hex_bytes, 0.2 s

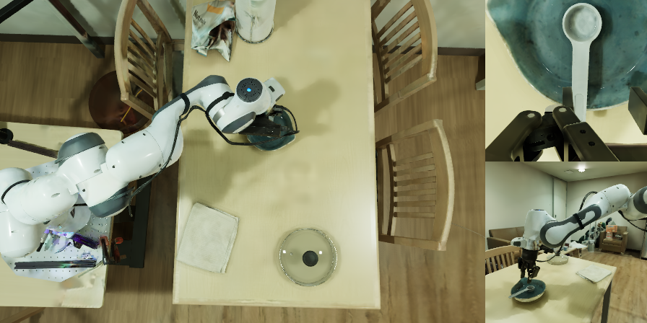R 73 1239 352, 18 98 8, -98 17 10, 50. Camera 1350, -1 99 14, 100 1 0

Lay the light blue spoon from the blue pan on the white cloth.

8397C49948297F67FD6F6
